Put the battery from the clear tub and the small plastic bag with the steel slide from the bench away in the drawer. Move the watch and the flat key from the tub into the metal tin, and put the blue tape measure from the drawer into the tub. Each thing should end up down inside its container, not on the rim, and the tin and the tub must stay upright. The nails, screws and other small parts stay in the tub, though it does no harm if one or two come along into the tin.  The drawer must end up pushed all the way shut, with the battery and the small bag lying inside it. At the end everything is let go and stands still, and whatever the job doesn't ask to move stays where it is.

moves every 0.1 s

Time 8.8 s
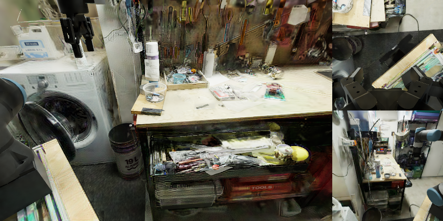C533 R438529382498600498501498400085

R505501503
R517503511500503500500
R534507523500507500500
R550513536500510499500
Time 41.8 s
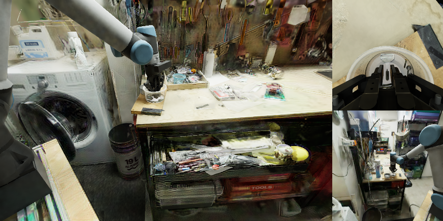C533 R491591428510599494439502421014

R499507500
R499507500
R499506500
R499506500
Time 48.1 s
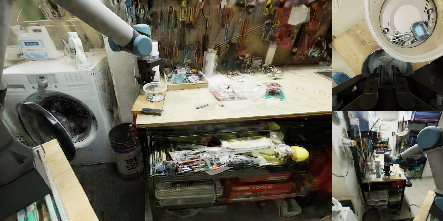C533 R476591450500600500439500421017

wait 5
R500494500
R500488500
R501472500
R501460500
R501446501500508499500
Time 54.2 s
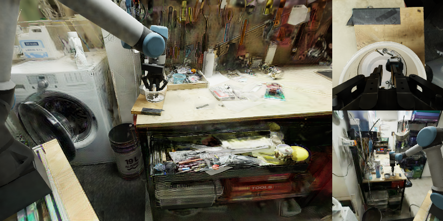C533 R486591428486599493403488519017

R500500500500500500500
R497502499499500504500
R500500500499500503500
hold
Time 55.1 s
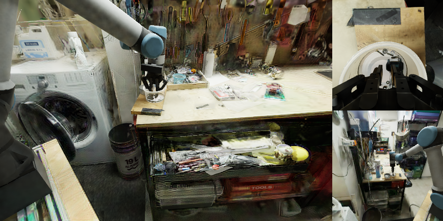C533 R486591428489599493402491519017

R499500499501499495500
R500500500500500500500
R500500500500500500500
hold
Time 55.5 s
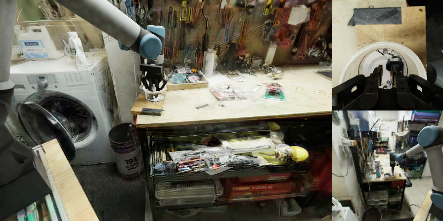C533 R486591428491599493402493519017

hold
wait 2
R500500499500500499500
R501500499501500498500
R502500498502500497500
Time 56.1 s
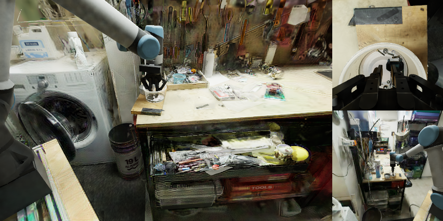C533 R486591428494600495402495518017

R502500498502500496500
R502500498
R502501498
R502500498500500498500
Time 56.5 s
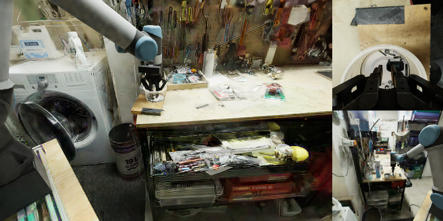C533 R487591428497600496402498518017

R503500498
R503500498499500497500
R503500499
hold
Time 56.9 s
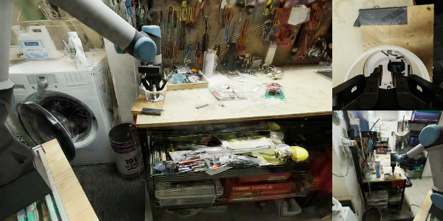C533 R488591427500600495402500518017

hold
hold
hold
R500501499
hold
hold
R500500500
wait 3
R501500500500500498500
R502500499499500497500
R503500499499500495500
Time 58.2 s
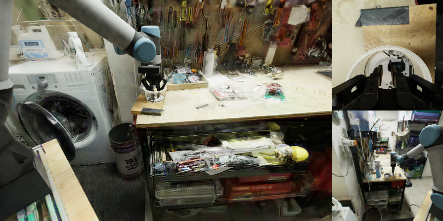C533 R489591427502600495402503518017

R502499500499500496500
R502499500499500495500
R502499500499500495500
R502499499499500493500
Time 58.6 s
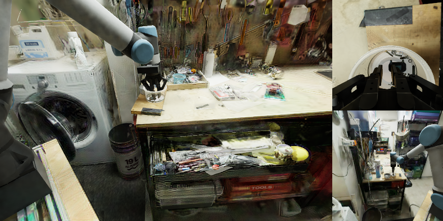C533 R490591427508599493402509518017

R501499500499499495500
R501499499499499496500
R501499499499500496500
R502499499500500495500
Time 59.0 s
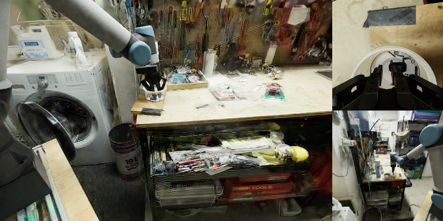C533 R491591427514599492403515518017

R501499500500500496500
hold
hold
hold
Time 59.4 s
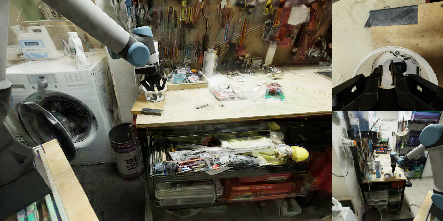C533 R491590427517598492403518518017

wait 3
R499496500
R499492500
R498493503502499502500
R498495505503499504500
R498497507505498505500
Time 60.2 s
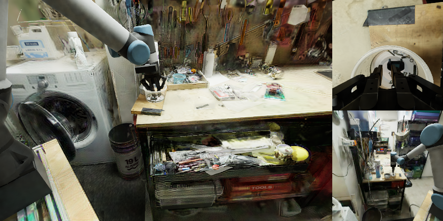C533 R490589427514599494403515517017

R498497506505498504500
R498497505505498503500
R499497504504499503500
R499497503503499503500
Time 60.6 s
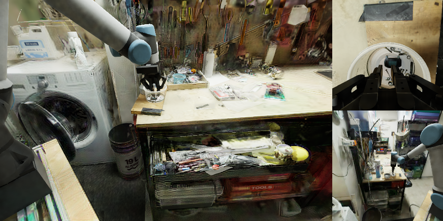C533 R489589429509600500402508516017

R499497503503499503500
R499497503503499502500
R500497504503500502500
R500497504503499502500
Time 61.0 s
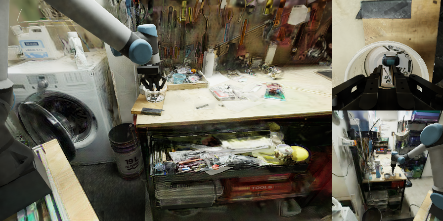C533 R488590430505600503401505515017

R500497504503499502500
R500498503503499502500
R500497503503500502500
R500497503503499503500
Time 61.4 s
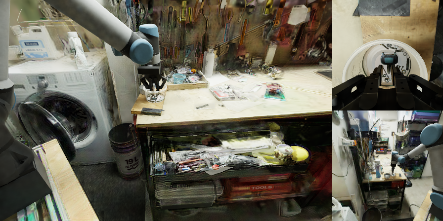C533 R488590431502600506401501514017

R500497504503499503500
R500497504503499502500
R500498504503499502500
R500499502
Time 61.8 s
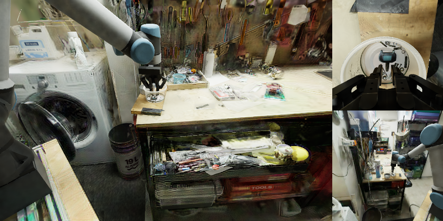C533 R487589432499600509401498513017

R501498501
hold
R501498501
R501498501
hold
R501500501
R501501501
R501502501
R500503500
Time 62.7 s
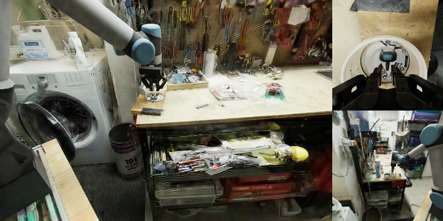C533 R488589432498599510401497512017

R500503500
R500504500
R500504501
R500505501
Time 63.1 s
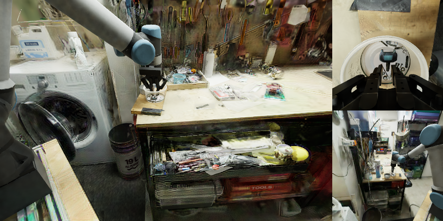C533 R488590432499599510401497512017

R500505500
R500505500
R499505500
R499504500500499500500
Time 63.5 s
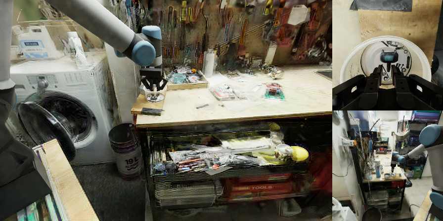C533 R488591432499599510401497512017

R498503500
R498503500
R498503500
R499502500
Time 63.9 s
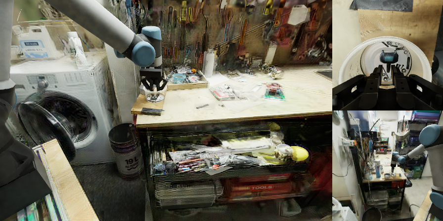C533 R488591432499599510401498512017

hold
R499501501500500501482
R499501501500500501482
R500501500500500500485
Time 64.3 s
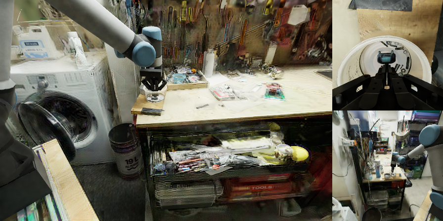C533 R488592432498599510401497512002

R500500500
hold
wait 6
R500494499
R500488498
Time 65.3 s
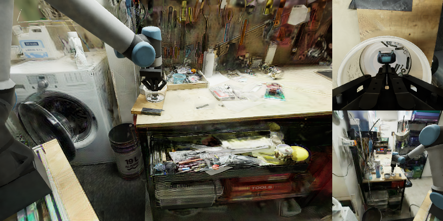C533 R488591432498599510401497512001

R500470496
R501455495
R503444494
R503444494
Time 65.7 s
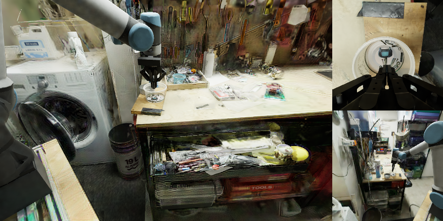C533 R487577430498599510401497511001

R503463496
R502481498
R502496500
R502496500
R502496500
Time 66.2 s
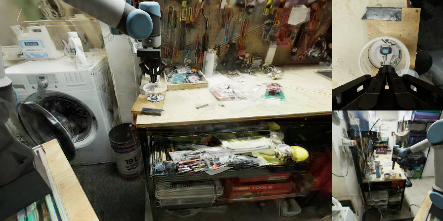C533 R487571430498599510401497511001

R502496499
R501497499
R501498500
hold
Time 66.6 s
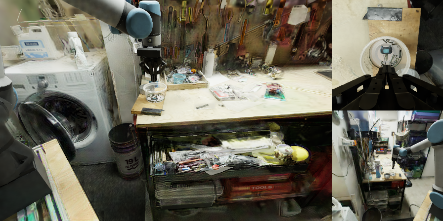C533 R488570430498599510401497512001

hold
hold
hold
R500500500500500500516
R500500500500500500516
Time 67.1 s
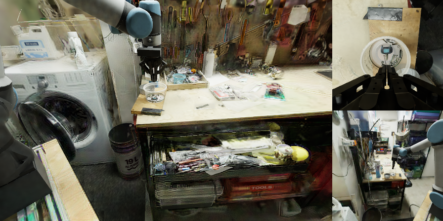C533 R488570430499599510401497512009

R500500500500500500515
hold
hold
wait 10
R501513502500498500500
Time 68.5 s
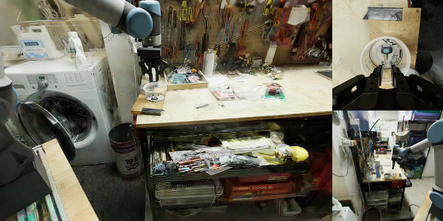C533 R488570430499599510401497511017

R503541506502495498500
R502566508503492497500
R499563507503493497500
R497535504501496499500
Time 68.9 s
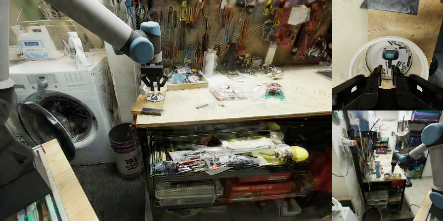C533 R489588432501599513400501504017

R498512502
R498503500
R499503500
R499502500
R499502501
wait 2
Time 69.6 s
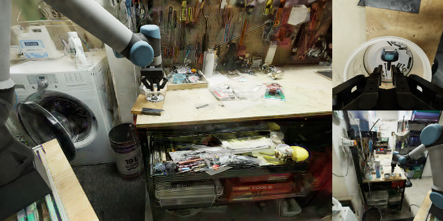C533 R489590432501599513400501503017

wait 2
R500502500
R500502500
R500503500
R499503500
R499504500
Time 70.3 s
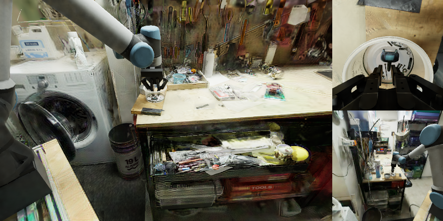C533 R489591432501599513400501503017

R499503500
R500503500
R500503499
R500504499
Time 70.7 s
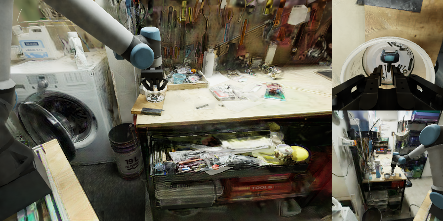C533 R489592432501599513400501503017

R499502500
R500501500
hold
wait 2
R500500499500500500482
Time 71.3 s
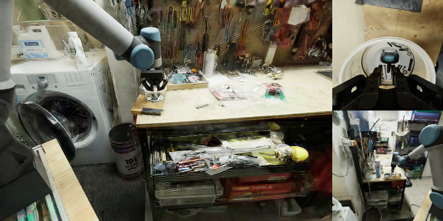C533 R488592432501599513400501503016

R500500499500500500482
R500500499500500500484
R500500500500500500494
R500500500500500500494
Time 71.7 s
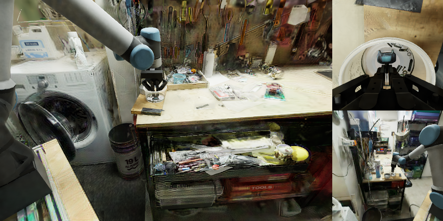C533 R488592432501599513400500503006

R500500500500500500494
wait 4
R500494499
R500488498
R500470495
R501456494
R501445493
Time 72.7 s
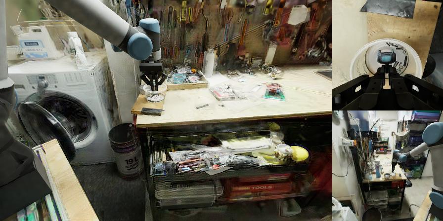C533 R488582430500599513400500503006

R501445493
R501463495
R502482498
R502497501
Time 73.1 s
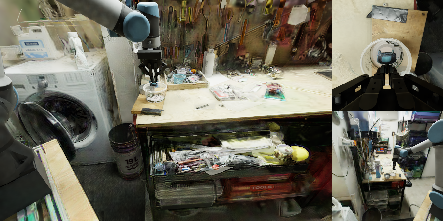C533 R488571429500599513400500503006

R501497501
R501498500
R501498500
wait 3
R494500515498498500494
R478503548493493500494
R461506577488488500494
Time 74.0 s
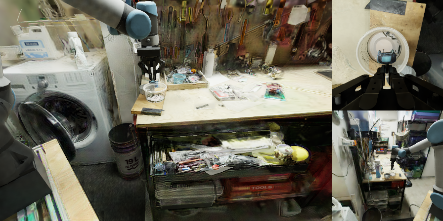C533 R484571439500600508400500498006

R460507573488489500494
R476505539493494500494
R492504510
R499503499
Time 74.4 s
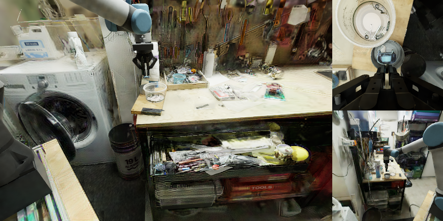C533 R476572453500600500400500491006

R499502500
R499503499
R499503499
R500502499
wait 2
R501521501
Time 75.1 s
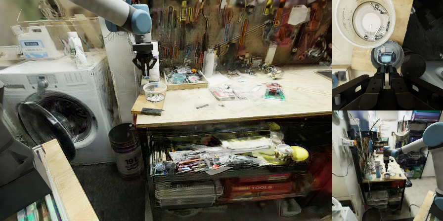C533 R476573453500600500400500491006

R500557501
R499571500
R498547499
R499515499
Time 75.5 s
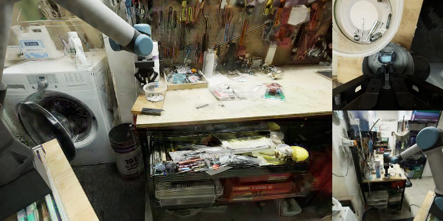C533 R476591453500600500400500491006

hold
hold
hold
R499500500500500500514
R500500500500500500511
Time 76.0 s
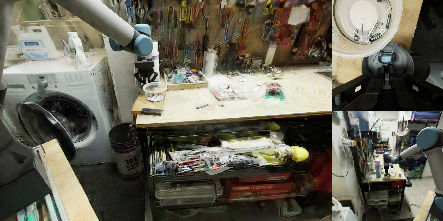C533 R476591452500600500400500491012

R500500500500500500511
hold
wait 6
R500494500
R500488500
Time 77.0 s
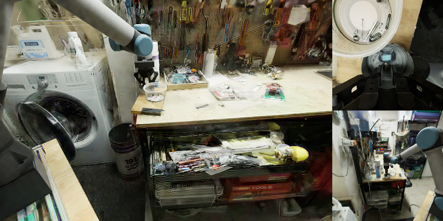C533 R476591452500600500400500491017

R500472500
R501460500
R501446501500491500540
R501441501500483500540
